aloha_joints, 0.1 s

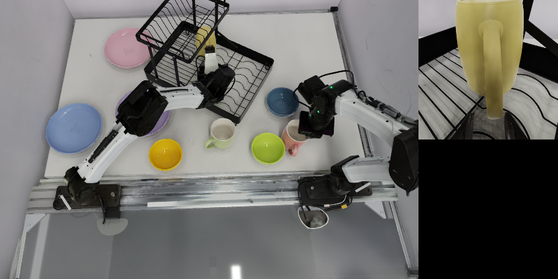R joints 25 72 43 -62 -1 40, 161 -322 84, -1 0 -100, 23 97 0, 5. L joints -52 154 111 7 -54 -28, 489 -4 42, 94 12 -33, 11 -99 -5, 35. Camera -240 3 1009, 40 0 -92, -4 -100 -2
[-0.911, 2.679, 1.942, 0.124, -0.948, -0.482, 0.36, 0.445, 1.249, 0.747, -1.074, -0.011, 0.692, 0.06]

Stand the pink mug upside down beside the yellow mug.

[-0.996, 2.580, 1.951, 0.009, -0.996, -0.585, 0.37, 0.442, 1.220, 0.833, -1.164, -0.015, 0.689, 0.00]
